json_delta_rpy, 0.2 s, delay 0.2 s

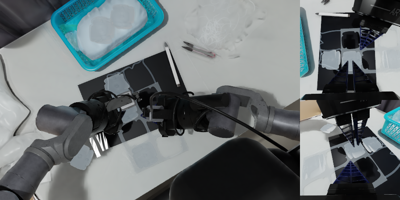R 281 0 14, 42 66 -63, 84 -54 0, 0. L 330 41 29, -8 -49 -87, -98 18 -1, 15. Camera 213 23 1243, 8 -5 -100, -55 -83 0

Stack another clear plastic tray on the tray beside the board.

{"left": {"position": {"x": 0.2, "y": -0.1, "z": -0.9}, "rotation": {"roll": -0.1, "pitch": 0.2, "yaw": 0.4}, "grip": 0.00}}
